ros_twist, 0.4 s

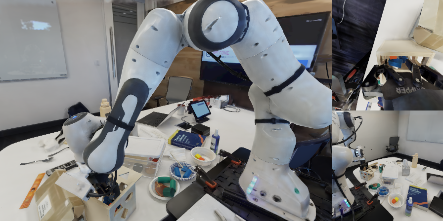R 382 408 113, -3 -19 -98, 95 31 -9, 67. Camera -93 579 633, 68 -65 -33, -68 -73 4

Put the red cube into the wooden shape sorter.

twist: {linear: {x: 0.022, y: 0.034, z: 0.096}, angular: {x: 0.00, y: 0.00, z: 0.02}}
gripper: {position: 0.066}
